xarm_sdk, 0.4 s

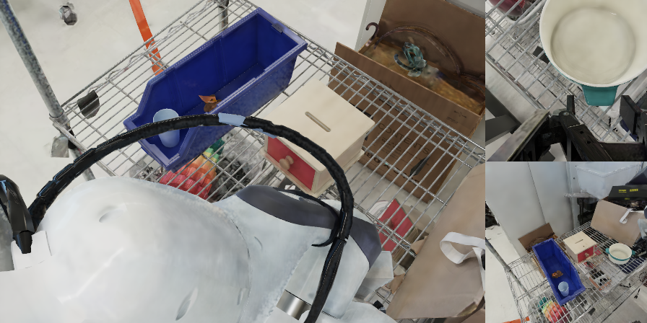R 581 -154 50, 29 30 -91, 71 -70 0, 48. Camera 315 -229 903, 37 37 -86, 71 -71 0
arm.set_servo_cartesian([580.8, -153.7, 49.8, -179.9, -25.0, 45.5])
arm.set_gripper_position(481)

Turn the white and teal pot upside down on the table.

arm.set_servo_cartesian([580.8, -153.9, 49.5, -179.9, -25.0, 45.3])
arm.set_gripper_position(40)
